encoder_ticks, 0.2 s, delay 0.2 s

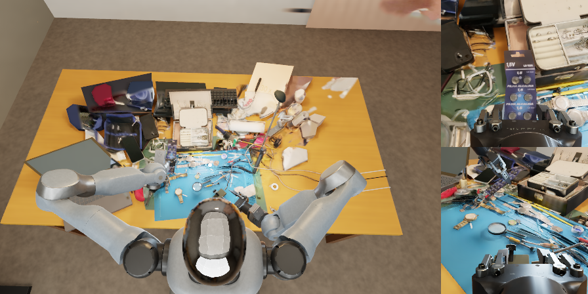R joints -149 -47 47 129 54 30 52, 316 -45 81, 59 64 -48, 76 -65 7, 45. L joints 134 31 -69 -117 -117 1 -41, 507 252 84, 62 -4 -78, -10 -99 -3, 50. Camera -50 -6 1313, 45 0 -89, 3 -100 1
352,1508,2582,3521,2657,2386,2644,45,3568,2395,1260,713,722,2060,1583,50

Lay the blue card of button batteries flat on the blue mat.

775,1610,2338,3644,2878,2225,2349,45,3444,2284,1366,639,924,2272,1744,30
